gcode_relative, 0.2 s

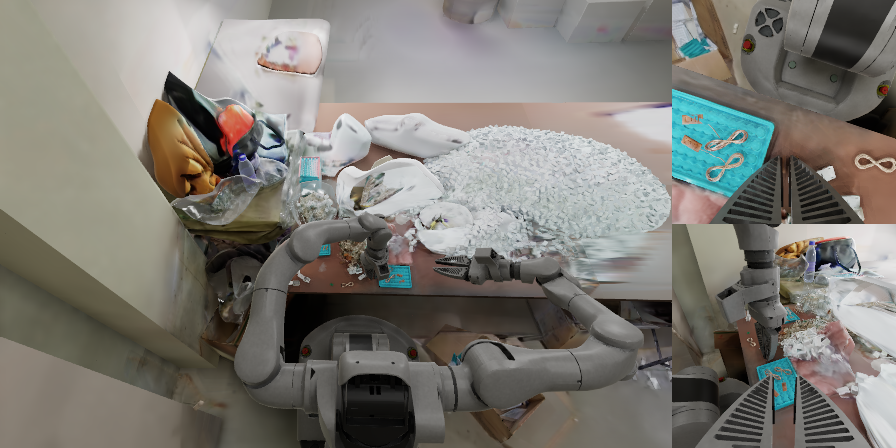R 461 -273 174, 32 81 -49, 93 -37 0, 23. L 495 -49 19, 0 0 -100, -30 95 0, 7. Camera -131 50 1296, 57 3 -82, 2 -100 -3

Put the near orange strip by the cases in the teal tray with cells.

T1 G91 G1 X0.0 Y0.0 Z0.0 A0.0 B0.0 C0.0 S25.1
T2 G91 G1 X-0.2 Y-0.5 Z-2.3 A0.0 B-0.1 C0.1 S8.0
